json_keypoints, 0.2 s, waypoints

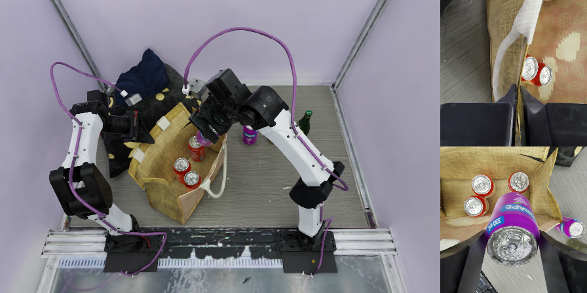R 265 26 345, 41 55 -73, 85 -52 9, 66. L 307 242 210, 27 -75 -60, -42 -66 63, 4. Camera -175 -2 971, 51 0 -86, 0 -100 0
{"right": {"points": [215.7, -39.4, 433.0, 228.8, 48.4, 341.6, 301.3, 3.7, 349.1]}, "left": {"points": [274.1, 332.1, 282.0, 301.8, 234.3, 217.1, 311.8, 250.1, 202.0]}}

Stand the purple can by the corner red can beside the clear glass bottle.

{"right": {"points": [217.8, -112.4, 481.0, 266.1, -27.7, 407.6, 300.6, -55.0, 412.1]}, "left": {"points": [274.0, 332.0, 282.0, 302.3, 235.5, 215.8, 310.6, 248.7, 203.2]}}
